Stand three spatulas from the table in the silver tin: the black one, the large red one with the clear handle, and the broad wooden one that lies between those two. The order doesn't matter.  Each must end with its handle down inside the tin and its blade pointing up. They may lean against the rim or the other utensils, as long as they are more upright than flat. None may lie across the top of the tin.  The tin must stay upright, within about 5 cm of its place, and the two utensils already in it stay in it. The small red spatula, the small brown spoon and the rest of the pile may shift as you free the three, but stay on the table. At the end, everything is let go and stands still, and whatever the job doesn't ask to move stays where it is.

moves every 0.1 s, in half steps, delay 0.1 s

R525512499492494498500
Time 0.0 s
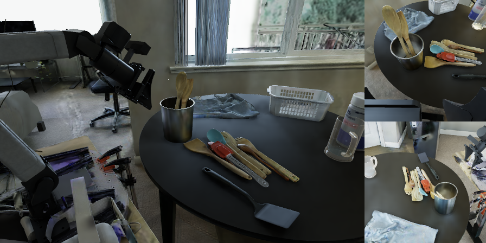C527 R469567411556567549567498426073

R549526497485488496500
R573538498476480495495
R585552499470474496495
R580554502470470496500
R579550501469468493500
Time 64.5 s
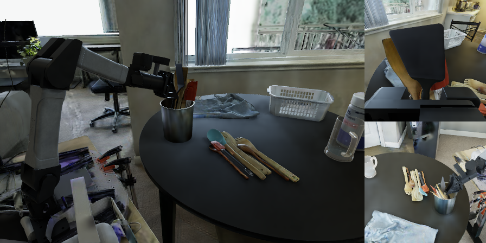C527 R493582469574533558562497422015

R493500494510496501490
R493496496508496500490
R493494496508496500490
R493492496508496500490
R493492496508496500490
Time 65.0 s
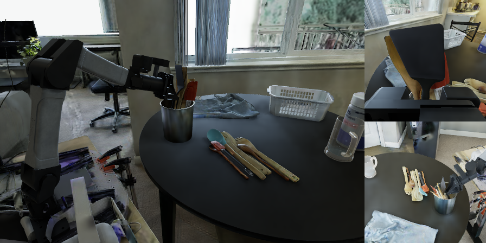C527 R493583469574532558562498422015

R493492494508496502490
R493492494506496502490
R493494496506496502490
R494494498
R496494499
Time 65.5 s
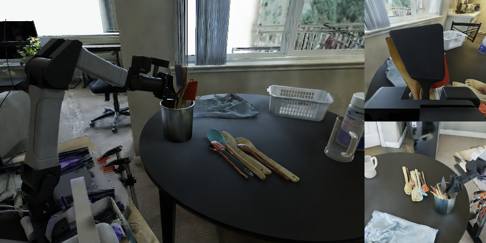C527 R493583468574531560563499423015

R496496499
R498496501
hold
hold
hold
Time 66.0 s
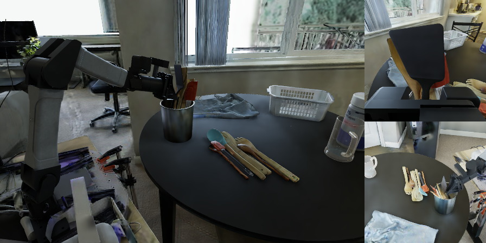C527 R493583468573531561564500423015

hold
R500498500498500499522
R500498500498500499522
R500498500498500499521
hold
hold
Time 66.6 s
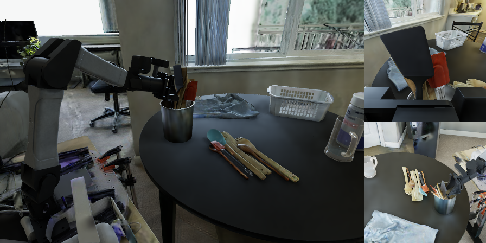C527 R492583468573531561564501423038

hold
R500496500
R502494501
R495472495505500497500
R488448490508500494500
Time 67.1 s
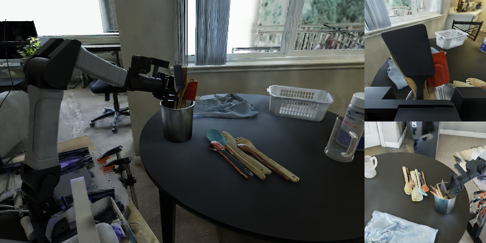C527 R492583468573532561564500423036

R461428468507500496500
R438420447505500497500
R422434432
R416454430
R433486442490504506500
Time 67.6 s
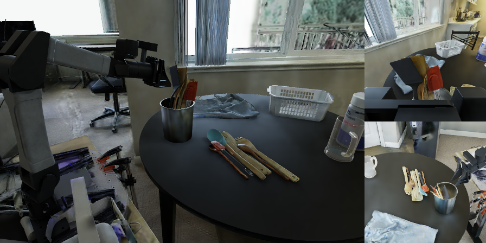C527 R483562460573523565566503425036

R452514451488506507500
R478540469485508508500
R491556481485508508500
R499556489485506508500
R500550492488506507500
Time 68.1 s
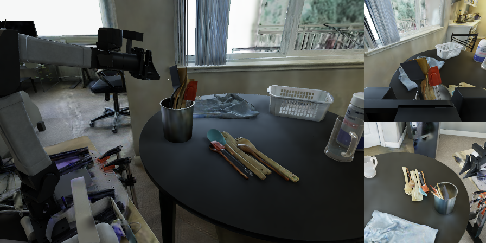C527 R475556454573523565566503425036

R500544494490506506500
R501540496493506504500
R501536498493504504500
R502528501495502503500
R503518503
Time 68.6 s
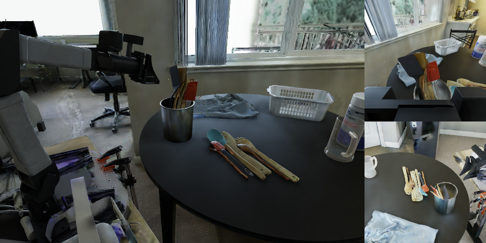C527 R475559453573527563565502424036

R503514503
R503512505
R503506505
hold
R501496502
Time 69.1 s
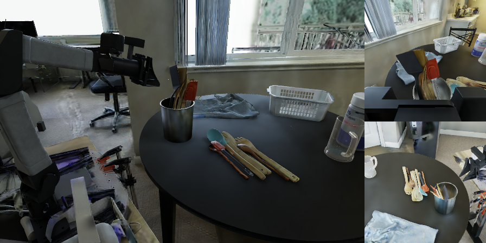C527 R475562453573529562564501423036

R499496502
R499496502
R499494502
R501494502
R501494502
R501494502
R499494502
R499494502
R499494502
R500496500
hold
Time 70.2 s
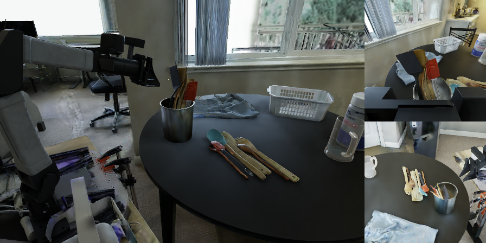C527 R475562453573528562564501423036

hold
hold
hold
hold
hold
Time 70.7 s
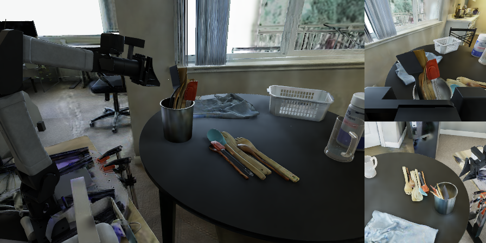C527 R475562453573528562564501423036

hold
hold
hold
hold
hold
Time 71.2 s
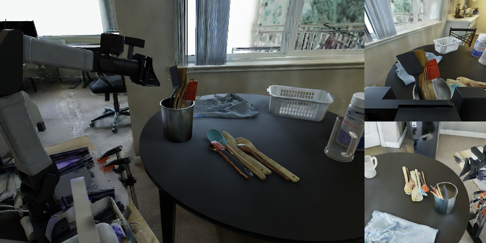C527 R475562453573528562564501423036

done
